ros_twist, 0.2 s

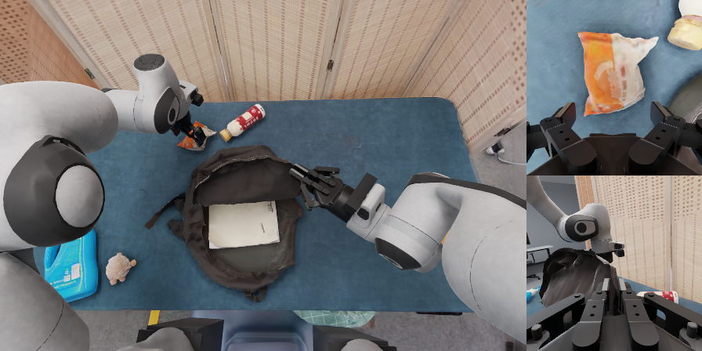R 434 -71 234, 57 82 -4, 81 -58 -12, 10. L 626 278 58, -1 0 -100, -42 -91 0, 85. Camera 149 -22 856, 40 5 -91, 5 -100 -4

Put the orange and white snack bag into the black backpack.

right_twist: {linear: {x: 0.000, y: 0.000, z: 0.000}, angular: {x: 0.00, y: 0.00, z: 0.00}}
right_gripper: {position: 0.000}
left_twist: {linear: {x: 0.000, y: 0.001, z: -0.102}, angular: {x: 0.00, y: 0.00, z: 0.00}}
left_gripper: {position: 0.085}
